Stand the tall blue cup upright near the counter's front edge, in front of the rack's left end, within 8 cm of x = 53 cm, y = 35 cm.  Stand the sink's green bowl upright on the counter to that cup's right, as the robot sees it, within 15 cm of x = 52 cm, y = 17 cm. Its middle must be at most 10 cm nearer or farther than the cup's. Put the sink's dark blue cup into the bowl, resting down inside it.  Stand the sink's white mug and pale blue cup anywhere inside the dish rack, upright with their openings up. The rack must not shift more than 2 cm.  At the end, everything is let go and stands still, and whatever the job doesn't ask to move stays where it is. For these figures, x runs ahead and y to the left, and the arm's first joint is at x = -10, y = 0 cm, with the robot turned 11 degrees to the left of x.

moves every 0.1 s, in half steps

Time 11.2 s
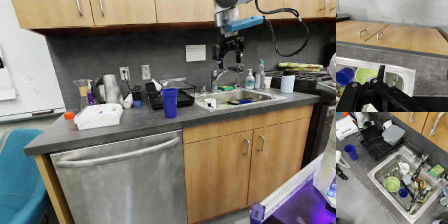C517 R568510436517598511407519468088e614423325

R474504506500500500495
R448508511500500500495
R398518523504494505486
R358526535508490509490
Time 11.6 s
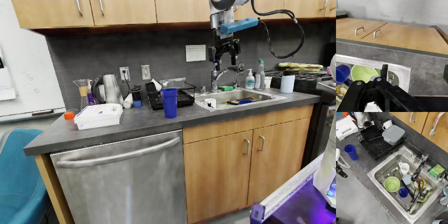C517 R563511436517598512408520467081e613423326

R327534544512480518482
R313538548514474524490
R308538549518468529481
R308536549521464532489
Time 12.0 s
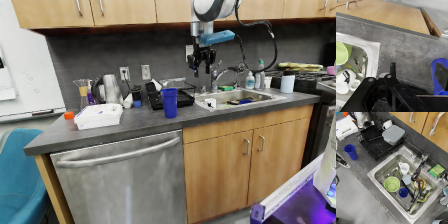C517 R534517442502597523412513454056e606422337

R308534549521462532482
R310534548521460532490
R320532548516466526491
R327530547512472521500
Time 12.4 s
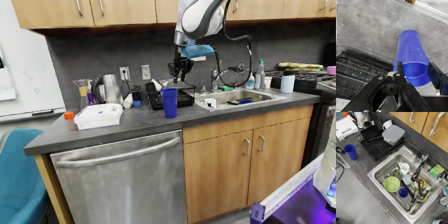C517 R508523447483593532420506440042e598423348

R356524544507482512500
R382518541505488506500
R425508535504494502500
R455500526
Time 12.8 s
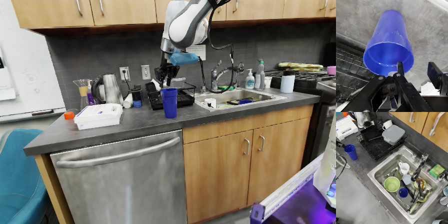C517 R493526451477592532424504435041e591426357

R477494519
R487490513
R490490510
R492492509
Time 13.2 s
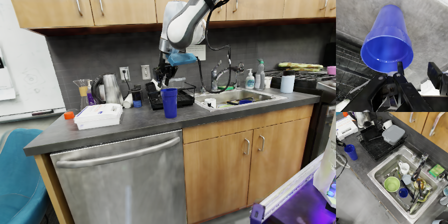C517 R491526452477591533424504435041e590427359

R492496506
R495500504
hold
hold
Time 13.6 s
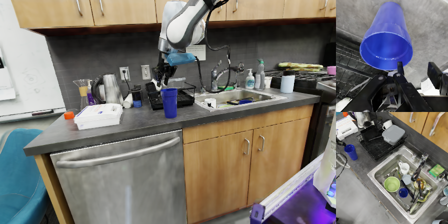C517 R490525453477591534424505435041e589427359

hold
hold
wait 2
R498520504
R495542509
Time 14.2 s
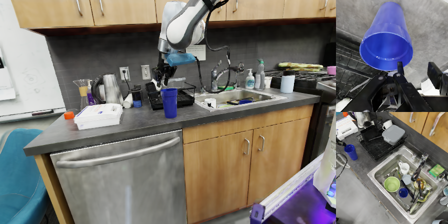C517 R490526453477591534424505435041e589428360

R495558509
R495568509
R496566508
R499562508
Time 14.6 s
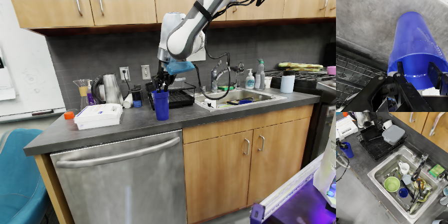C517 R489536454478592533424505435041e586430364

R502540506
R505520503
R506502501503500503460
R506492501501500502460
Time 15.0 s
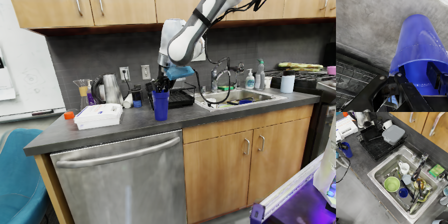C517 R489540454478592533424504435039e584431367

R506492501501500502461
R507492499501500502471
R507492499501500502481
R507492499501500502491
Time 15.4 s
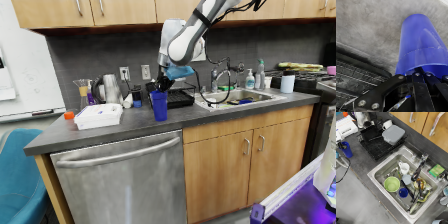C517 R489540454477592533424504435000e585431366

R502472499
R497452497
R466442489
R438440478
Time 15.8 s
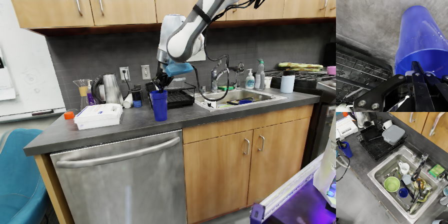C517 R486534455476591535424505435000e585431365

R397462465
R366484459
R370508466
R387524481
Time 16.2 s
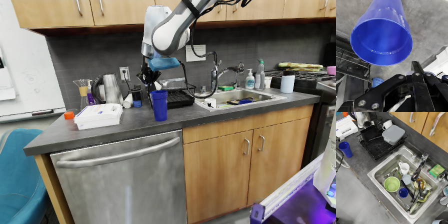C517 R470529448475591534424504435000e580433366

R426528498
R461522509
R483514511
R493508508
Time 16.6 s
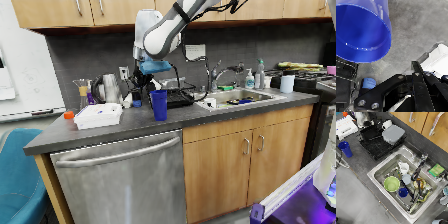C517 R463531448475591533424503435000e575436369

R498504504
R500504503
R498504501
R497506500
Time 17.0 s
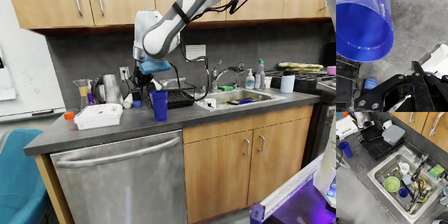C517 R463531449476591533424504435000e575437369

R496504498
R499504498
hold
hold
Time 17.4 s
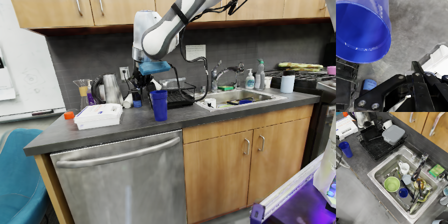C517 R463532449477592533424504435000e574437369

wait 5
R508470494
R517444489
R549434481500500500520
R580432469500500500519
